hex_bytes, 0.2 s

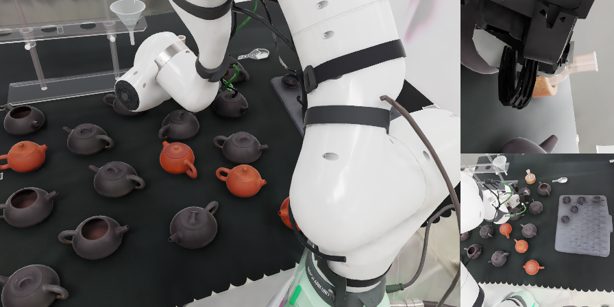R -113 661 985, 5 50 86, -100 0 6, 67, tips -11 -85 261, -13 10 267, -38 -48 187, -55 -49 184, -73 -50 175. Camera 724, 2 70 71, 100 -4 0

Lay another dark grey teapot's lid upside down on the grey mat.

7F98027FA8008008003B1800800800800800800800800800800800800800800800
